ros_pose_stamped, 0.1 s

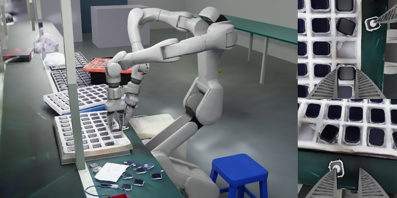R 451 -136 33, 32 2 -95, 8 -100 0, 52. L 540 30 71, -2 0 -100, -100 0 2, 41. Camera 950 1690 861, -32 -88 -34, -94 34 0
right_pose: {position: {x: 0.4506, y: -0.1364, z: 0.0325}, orientation: {x: -0.986, y: -0.037, z: -0.160, w: 0.006}}
right_gripper: {position: 0.0520}
left_pose: {position: {x: 0.5405, y: 0.0296, z: 0.0711}, orientation: {x: 0.706, y: -0.708, z: -0.004, w: 0.007}}
left_gripper: {position: 0.0415}

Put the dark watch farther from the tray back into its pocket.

right_pose: {position: {x: 0.4495, y: -0.1334, z: 0.0378}, orientation: {x: -0.987, y: -0.039, z: -0.158, w: 0.005}}
right_gripper: {position: 0.0535}
left_pose: {position: {x: 0.5405, y: 0.0296, z: 0.0709}, orientation: {x: 0.706, y: -0.708, z: -0.004, w: 0.007}}
left_gripper: {position: 0.0360}
